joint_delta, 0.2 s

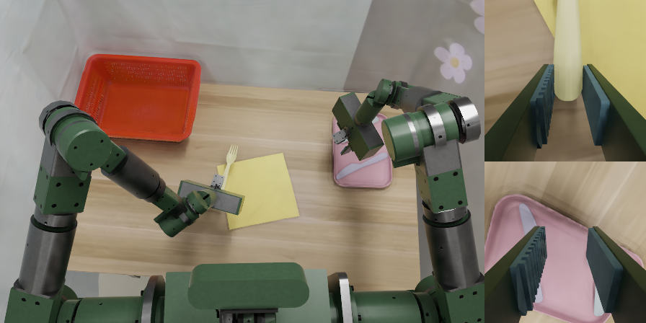R joints 41 108 -94 -97 -148 38 -127, 445 -277 101, -3 8 -100, 93 37 1, 31. L joints 141 -109 40 121 106 37 -127, 324 66 64, 33 -11 -94, -30 -95 1, 21. Camera 1 14 1176, 35 -1 -94, -2 -100 0

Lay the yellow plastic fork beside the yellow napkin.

R498492496486498480490499 L517504485517507543450479
